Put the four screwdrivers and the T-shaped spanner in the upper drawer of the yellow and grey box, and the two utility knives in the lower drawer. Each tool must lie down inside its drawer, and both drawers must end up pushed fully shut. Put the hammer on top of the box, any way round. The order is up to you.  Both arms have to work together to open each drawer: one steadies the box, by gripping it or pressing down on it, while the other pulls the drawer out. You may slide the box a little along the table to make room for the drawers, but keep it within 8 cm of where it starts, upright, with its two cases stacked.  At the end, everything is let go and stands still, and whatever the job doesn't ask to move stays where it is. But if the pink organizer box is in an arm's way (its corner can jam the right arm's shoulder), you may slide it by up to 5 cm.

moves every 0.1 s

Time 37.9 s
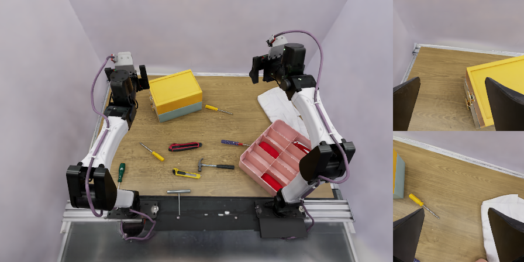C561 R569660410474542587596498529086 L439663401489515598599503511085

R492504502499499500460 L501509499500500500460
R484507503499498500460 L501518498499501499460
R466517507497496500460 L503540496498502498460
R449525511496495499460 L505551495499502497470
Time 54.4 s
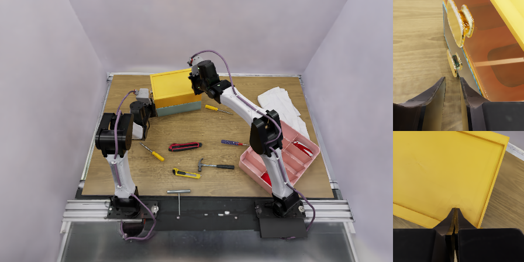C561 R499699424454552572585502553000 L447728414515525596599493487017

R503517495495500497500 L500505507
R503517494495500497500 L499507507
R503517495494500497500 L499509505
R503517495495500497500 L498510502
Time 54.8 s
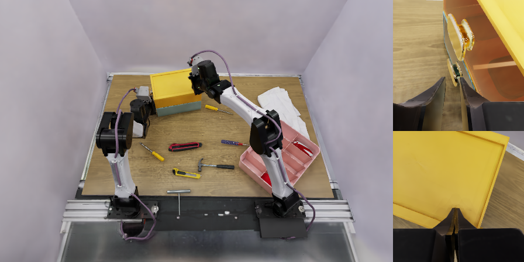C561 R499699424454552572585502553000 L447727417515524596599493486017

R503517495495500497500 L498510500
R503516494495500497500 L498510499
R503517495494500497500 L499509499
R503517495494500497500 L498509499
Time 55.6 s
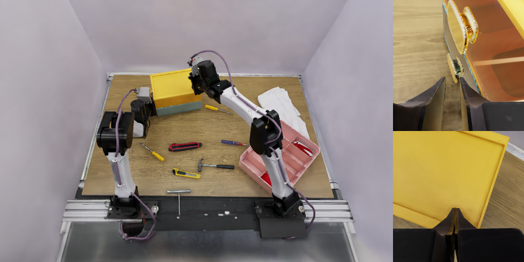C561 R499699424454552572585502553000 L447730417515527595599493487017

R503517495495500497500
R503517495494500497500
R504517495495500497500
R503516495495500497500
R503516494495500497500
R503517494495500497500
R503516495495500497500 L500499500501500500483
R503517495495500497500 L500498500501500500483
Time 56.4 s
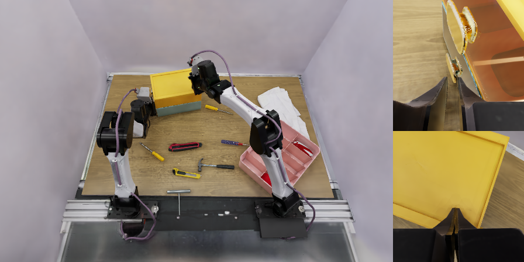C561 R499699424454552572585502553000 L448730417515527595599493486009

R503517495494500497500 L500499500501500500489
R503517494494500497500 L499499501501499500495
R503516495495500497500 L499499501501499500495
R503516494495500497500 L499499501501499500495
R503516495495500497500 L495499500
R503517495495500497500 L491499499
R503517495495500497500 L476499496501499500495
R503517495495500497500 L460499493501498501495
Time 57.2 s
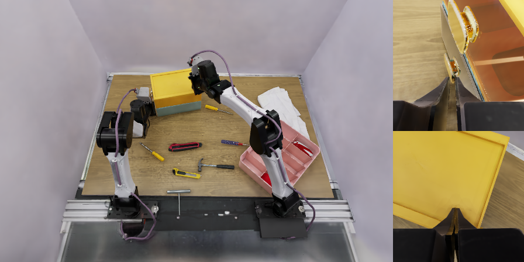C561 R499699423454552572585502553000 L446730416516527595599492486006

R503517495495500497500 L444499490501497501495
R503517495495500497500 L437499487500497501495
R503516495495500497500 L438499485
R503516495495500497500 L441499483499499501495
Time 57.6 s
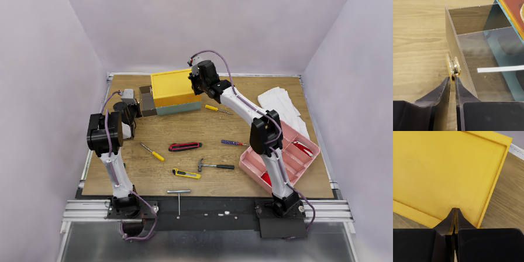C561 R499699423453552571584502554000 L427730415511525596599494490006

R503516495495500497500 L444499482
R503516495495500497500 L447499481498500501496
R503516495495500497500 L459499483
R503516496495500497500 L471499486
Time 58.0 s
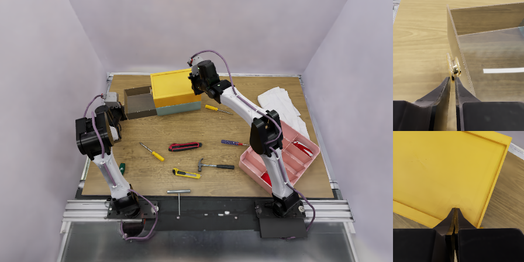C561 R499699423453552571584502554000 L409730410508525597600495494005

R503516496495500497500 L487499491
R503516496495500497500 L497498494498502500496
R503516496495500497500 L502498496498502499496
R503516496495500497500 L503498496498502499496
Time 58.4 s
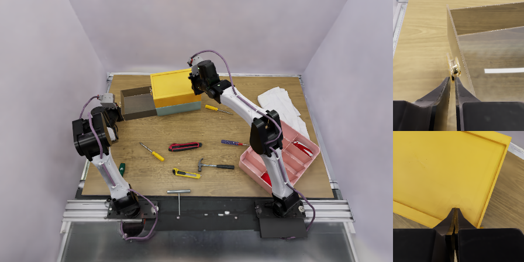C561 R499699423453553571584502554000 L406730409507525597600495494005

R503516496495500497500 L503498496498502499496
R502516495495500497500 L503498496498502499496
R502516495495500497500 L503499496498502499496
R502516495495500497500 L503499496498502499496
R503516496495500497500 L503499497
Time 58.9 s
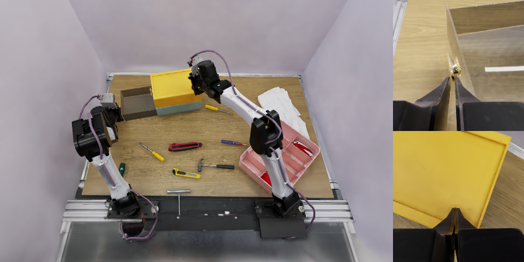C561 R499699423453553571584502554000 L406730409507526596600495494005

R503516496495500497500 L503499497
R503516496495500497500 L503499498
R502516496495500497500 L503499499
R502516496495500497500 L503499499
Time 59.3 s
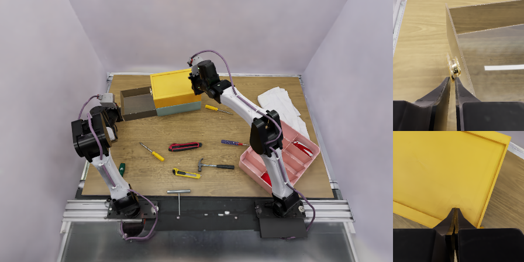C561 R499699423453553571584502554000 L406730408508527596600495493005

R502516496495500497500 L503499499
R503516496495500497500 L503499500
R503516496495500497500 L503499500
R502516496496500497500 L503499500
R502516496496500497500 L503499500
R502516496495500497500 L503499500
R503516496495500497500 L503499500
R503516496495500497540 L501499499501501499514
R502516496496500497540 L498499498501501499507
R503516496496500497538 L494498494501500500505
R500500500500500500507 L500500500500500500500
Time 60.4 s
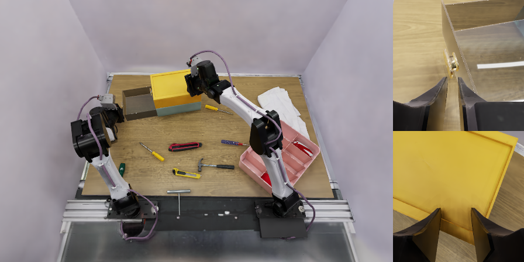C561 R498699422451553569583503556041 L409730407515527595599491487012

R500500500 L500500500500500500500
L498500503
L494501503500497502500
L492501504500496503500
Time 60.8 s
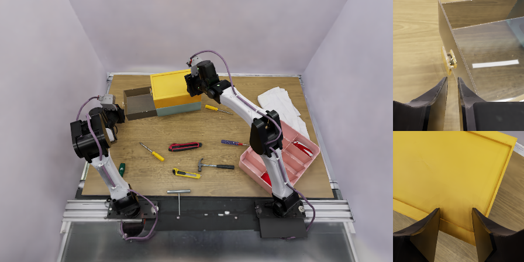C561 R498699422452553570583503555043 L411730406519526595598488484012

L491501504500495503500
L490501504500495503500
L490501504500494503500
L490501504500494503500
L488501502500494503500
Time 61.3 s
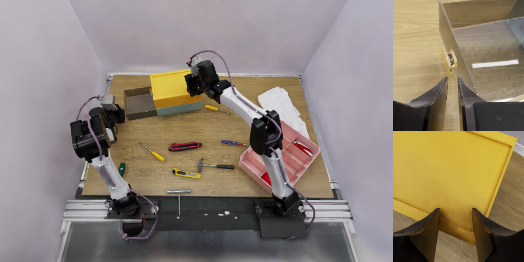C561 R498699422452553570583503555043 L410730406518526595598488484012

L486500500500495503500
L485498493500497503500
L485497486500498502500
L487492474500497503500
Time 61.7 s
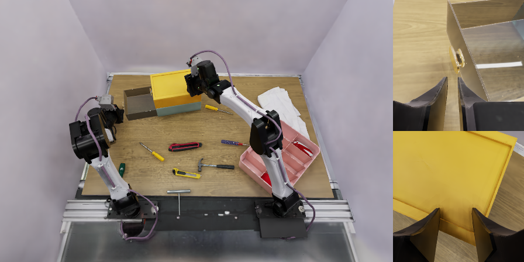C561 R498699422452553570583503555043 L407729405515526595599489488012

L493489463500498503500
R500497500 L503479453500498504500
R500493500 L508471448501498506500
R500482499 L518473450499501508500
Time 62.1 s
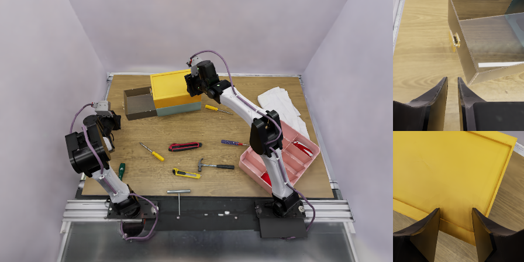C561 R498699422452553569583503555043 L409721391511525596599493491012

R500471499 L525481455496505510500
R500458500502500501500 L540500465490514512500
R498446505506500503500 L553518469483522514500
R495433511512501507500 L566530471478529516500
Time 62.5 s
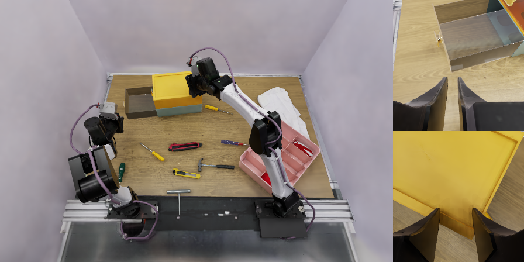C561 R501699417455564562583504556043 L419712382518528594598505479012

R493420515518501510500 L571534469476533517500
R497420515522497512500 L570531469477534518500
R502423513524493513500 L568523472479534518500
R512442506523485512500 L567519472480534518500
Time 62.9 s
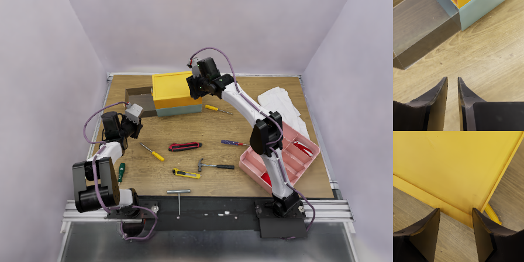C561 R502699413453567558580506559043 L441717376542549577584513447012

R523455502522480510500 L565518471480533519500
R530474506519477507500 L562518470480532520500
R535495510515476503500 L559519470480531521500
R537515518512475500500 L557523469479531522500
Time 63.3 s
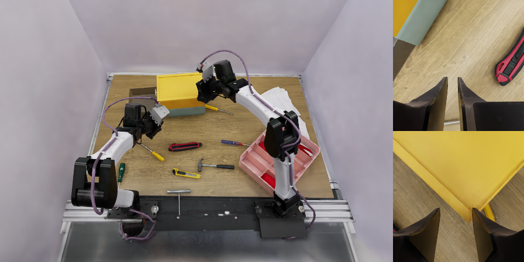C561 R509698408434559547563508577043 L463716371555565552558515420012

R540535521509475496500 L555526467478531523500
R546552523505477492500 L553525467479530523500
R551571524501478489500 L552523468480530523500
R550577522498485487500 L538521472483524520500
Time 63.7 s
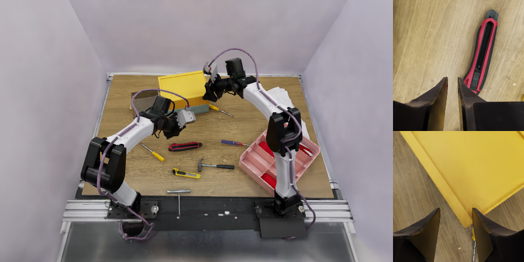C561 R513699412419550531536500593043 L483718366555580523527509404012

R551581516494491485500 L526519476486519517500
R500500500500500500500 L500500500500500500500
R500500500500500500500 L500500500500500500500
R498502500498505500500 L498499503
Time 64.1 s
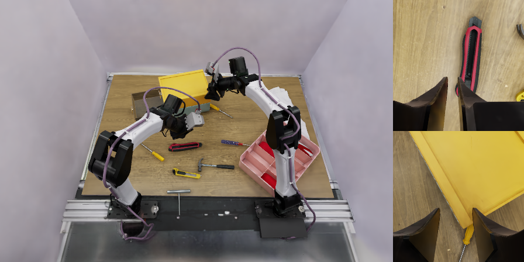C561 R514700412416548526527497596044 L487719365553583516519507402012

R503503503498505499500 L503501500
R503503504498506499500 L503503499
R503503504497506499500 L503503498
R503496504498506498500 L503504495497502502540
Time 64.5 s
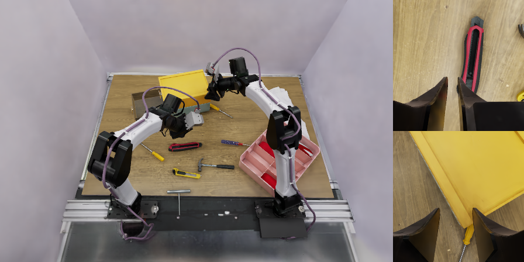C561 R514700412416547526527496596044 L487718365553583517519508402016

R504487504497506498500 L503506491496504503540
R505480504497506498500 L503506488495505504538
R505473504498505499500 L501507486494506504510
R503474509501505499500 L500506489495505504506
